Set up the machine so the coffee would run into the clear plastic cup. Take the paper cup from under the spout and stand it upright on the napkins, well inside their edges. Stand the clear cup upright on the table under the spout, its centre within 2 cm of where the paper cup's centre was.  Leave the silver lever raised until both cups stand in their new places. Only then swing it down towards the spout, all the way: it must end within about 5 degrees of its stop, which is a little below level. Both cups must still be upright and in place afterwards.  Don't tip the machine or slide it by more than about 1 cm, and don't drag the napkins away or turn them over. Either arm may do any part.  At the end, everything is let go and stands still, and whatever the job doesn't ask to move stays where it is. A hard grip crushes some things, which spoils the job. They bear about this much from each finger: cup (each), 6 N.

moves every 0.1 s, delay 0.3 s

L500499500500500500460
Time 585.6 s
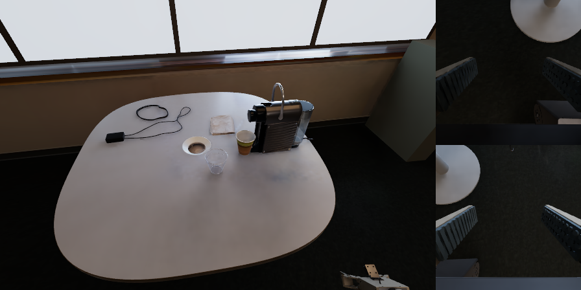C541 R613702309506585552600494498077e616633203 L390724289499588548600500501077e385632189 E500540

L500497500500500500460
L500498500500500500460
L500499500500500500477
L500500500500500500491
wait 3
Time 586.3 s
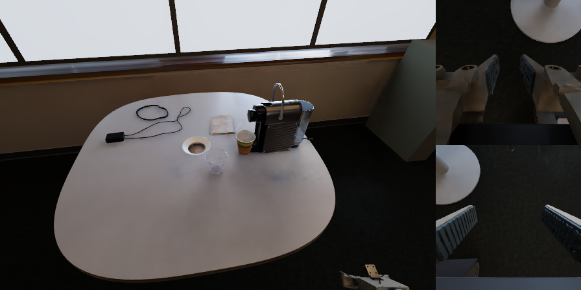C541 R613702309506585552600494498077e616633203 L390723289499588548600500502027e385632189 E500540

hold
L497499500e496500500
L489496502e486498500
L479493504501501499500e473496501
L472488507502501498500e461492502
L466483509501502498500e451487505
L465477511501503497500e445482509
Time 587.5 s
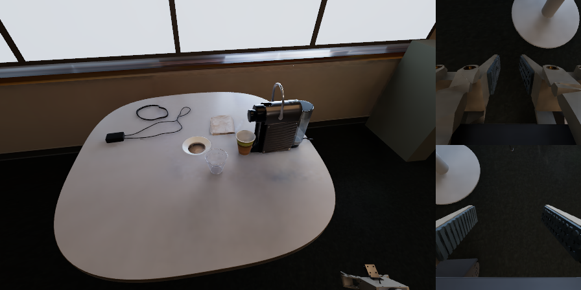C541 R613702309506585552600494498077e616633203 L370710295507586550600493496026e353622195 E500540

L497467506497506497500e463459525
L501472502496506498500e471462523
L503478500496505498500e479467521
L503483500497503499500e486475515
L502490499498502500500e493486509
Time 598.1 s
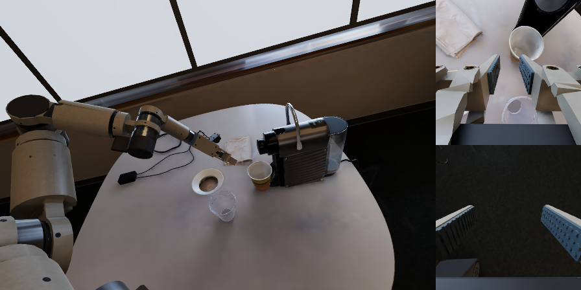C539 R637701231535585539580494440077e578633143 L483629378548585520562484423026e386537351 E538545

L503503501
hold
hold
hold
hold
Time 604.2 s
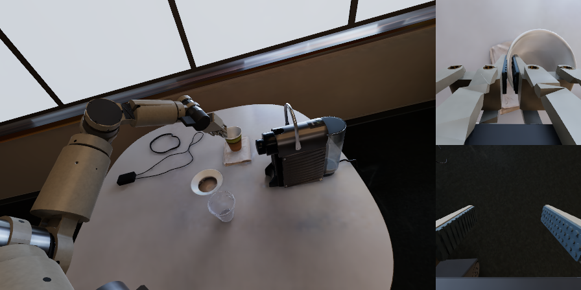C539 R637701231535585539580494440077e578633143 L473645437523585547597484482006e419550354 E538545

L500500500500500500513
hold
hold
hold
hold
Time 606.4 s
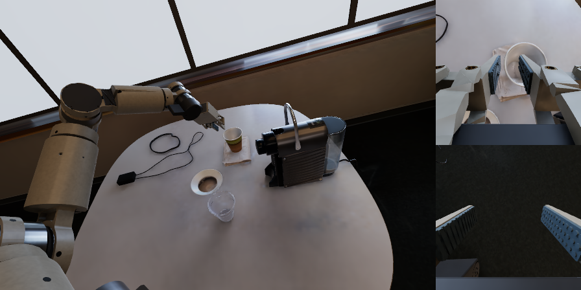C539 R637701231535585539580494440077e578633143 L472631433523586546597484482024e413538353 E538545

L492505491499504503500e493497500
L485510482497509505500e484495501
L480514472495513506500e477495501
L478516462494516506500e471494500
L478517453493519505500e466494499
L480516445493522504500e464495497
L485513438493524502500e463497496
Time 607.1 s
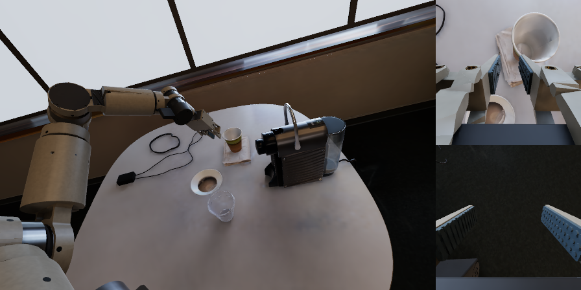C539 R637701231535585539580494440077e578633143 L465636423523590538594490467024e405536353 E538545

L491510434493524500500e464500495
L495506431493525498500e465503494
L499501433494524496500e468505493
L503498439496521495500e472505493
L504496448497518495500e478506494
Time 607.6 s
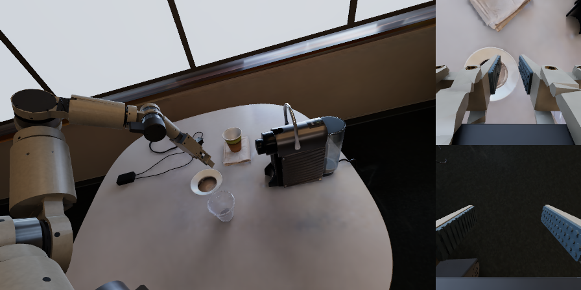C539 R638701231535585539580494440077e578633143 L457644390530594514570488430024e387535351 E538545

L504495460498514495500e484505495
L502497478499508497500e490503497
L500499492499503499500e497502499
hold
hold
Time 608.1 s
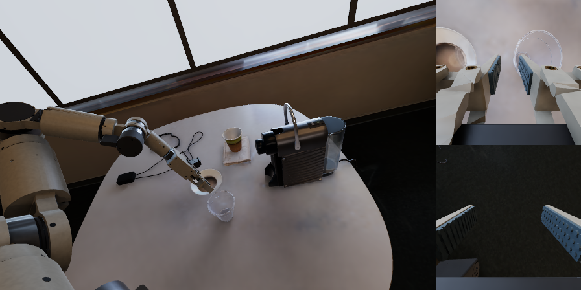C539 R638701231535585539580494440077e578633143 L458642363540592496542478412024e374537348 E538545

hold
hold
L503505498
L506510495
L506511494
L505512497
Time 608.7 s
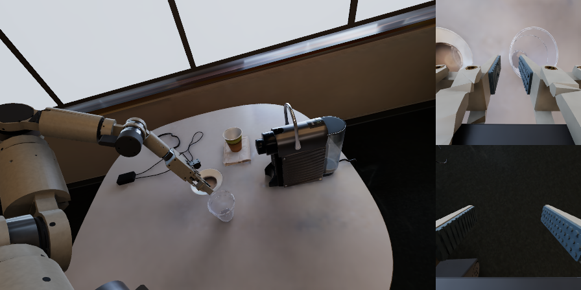C539 R638701231535585539580494440077e578633143 L458642361540591495540477411024e374537348 E538545

L505513499
L505513500
L505513500e507510504
L505513500e506511504
L504511499
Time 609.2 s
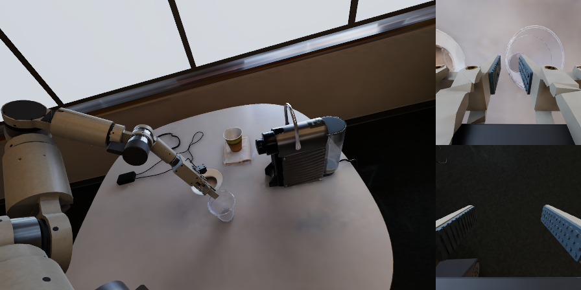C539 R638701231535585539580494440077e578633143 L462648360540591495540477411024e379538350 E538545

L502506499500500501482
L500502500500500501482
L500500500500499500490
hold
hold
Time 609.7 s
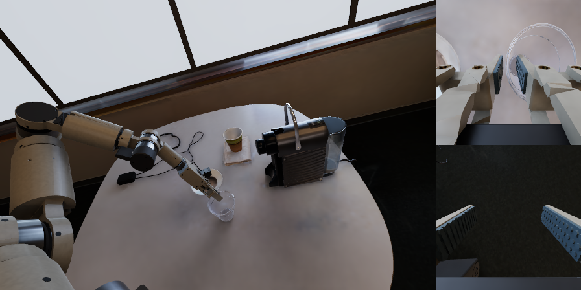C539 R638701231535585539580494440077e578633143 L464653360540592495540478411011e382541352 E538545

hold
L500494500
L500488500
L501492500
L501492500e493504498
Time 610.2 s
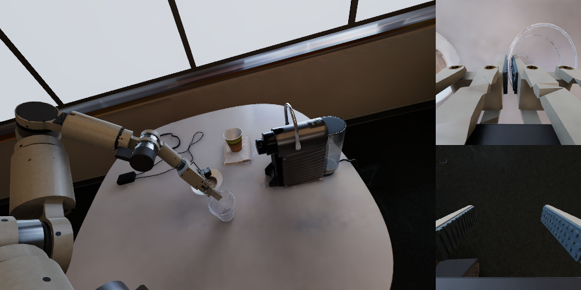C539 R638701231535585539580494440077e578633143 L464652360540592495541478411005e382541352 E538545

L500488500e490503497
L500487500
L500486500
L501486500
L501489500
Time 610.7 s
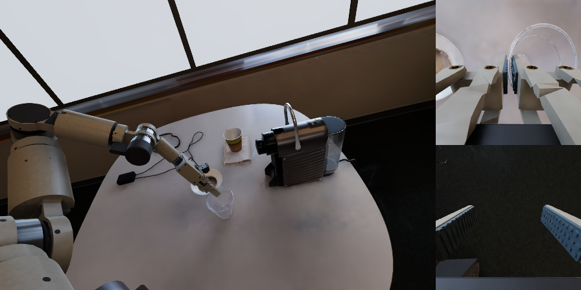C539 R638701231535585539580494440077e578633143 L464647360539592495541478412005e379540351 E538545

L501495501
hold
Le497505500
Le497505500
hold
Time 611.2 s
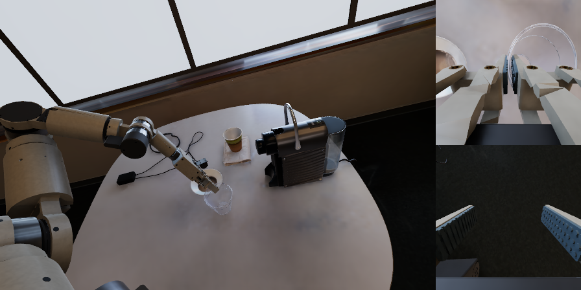C539 R638701231535585539580494440077e578633143 L464642360540592495541478411005e378539350 E538545

hold
hold
hold
hold
hold
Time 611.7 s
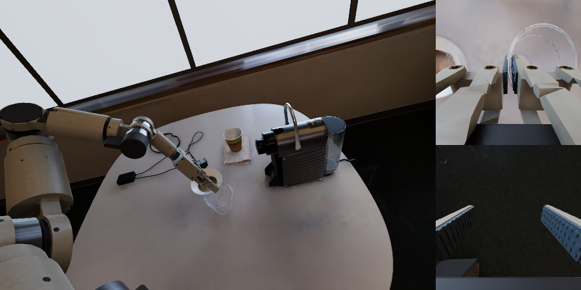C539 R638701231535585539580494440077e578633143 L464642360540592495541478411005e377539350 E538545

hold
L502502503500498500500e504499501
L508505512499492502500e517493504
L516508523498485503500e535488507
L525510532499481503500e548485507
L532510536500479502500e557487505
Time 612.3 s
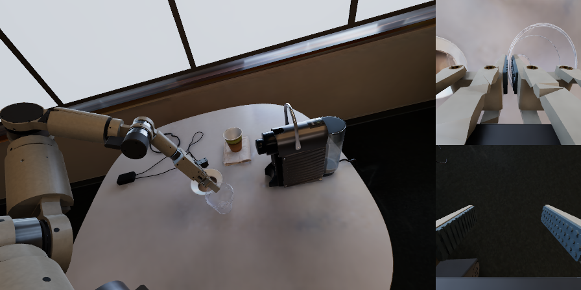C539 R638701231535585539580494440077e578633144 L465642362540592496544478413005e380539350 E538545

L538508535501479500500e559490501
L539505531502482499500e555494497
L534503522502487498500e545497495
L522501512502493499500e527499496
L508501504e510500498
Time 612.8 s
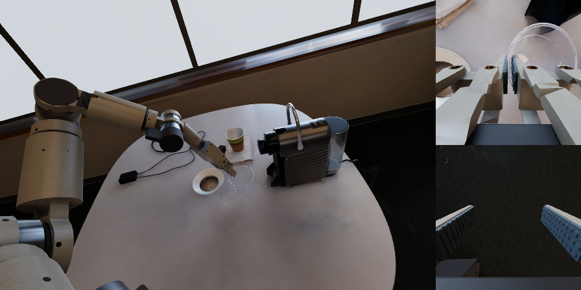C539 R637701231535585539580494440077e578633143 L482646380537592510574478436005e405532352 E538545

hold
hold
hold
hold
L504504500
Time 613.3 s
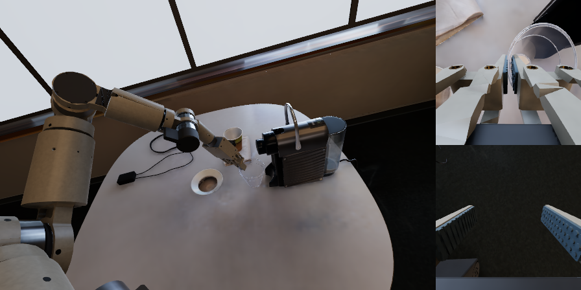C539 R637701231535585539580494440077e578633143 L489646384537592516579478443005e416532351 E538545

L509508500499499499500
L511509500
L511510500
L508507499
L503507499
L501509500
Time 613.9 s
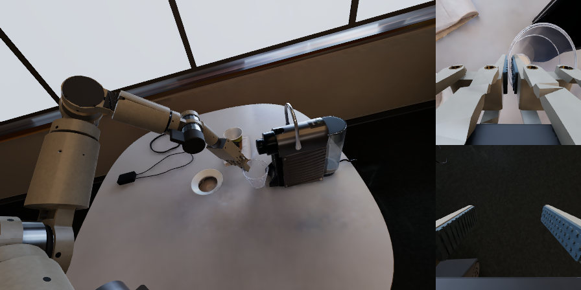C539 R637701231535585539580494440077e578633143 L493649384537591515579477444005e419535351 E538545

L500506500500500500521
L500502500500500500521
L500500500500500500514
hold
hold
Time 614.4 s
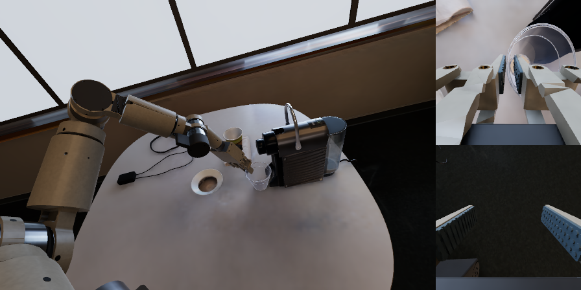C539 R637701231535585539580494440077e578633143 L494653384538591515579477444017e421538351 E538545

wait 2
L498495498
L496489497
L495487497
L495487497
L495487497
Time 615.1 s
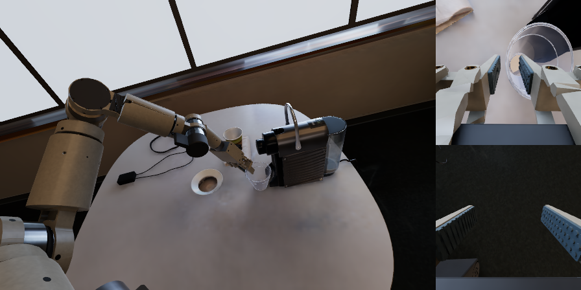C539 R637701231535585539580494440077e578633143 L494650383538591515579477443025e420535351 E538545

L496490498
L495491499
L494489500
L494488500
L494488500
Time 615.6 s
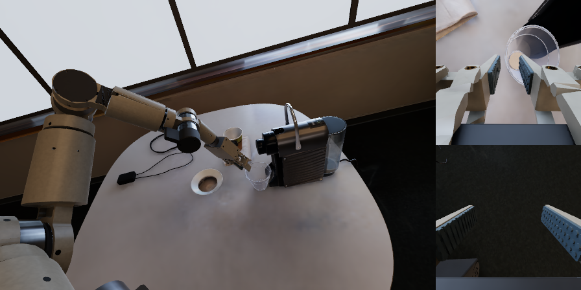C539 R637701231535585539580494440077e578633143 L491645382538591515579477443025e417530350 E538545

L496492500
L499497500
hold
hold
hold
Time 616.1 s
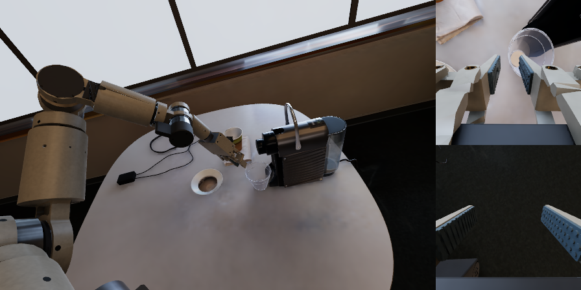C539 R637701231535585539580494440077e578633143 L488640382538591515579477444025e412525349 E538545

L506475519505500498500e495492497
L518415557516499492500e483474489
L520369576523498487500e474463482
L511388555518498489500e478471484
L503450521508498495500e490488493
L501491504
hold
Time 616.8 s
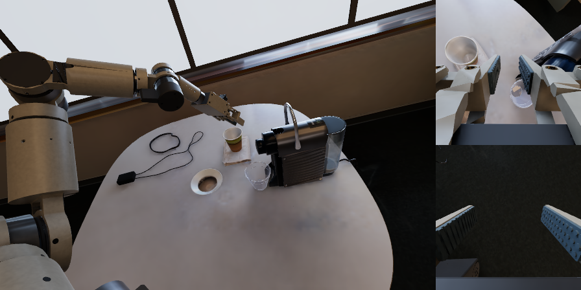C540 R635700233535585540581494441077e577632144 L490597406548578539579481441025e402516343 E538545

hold
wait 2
L511494497502503501500e505500500
L538482486507511502500e521498496
L567472470512519502500e537495491
L581470456514522502500e544496488
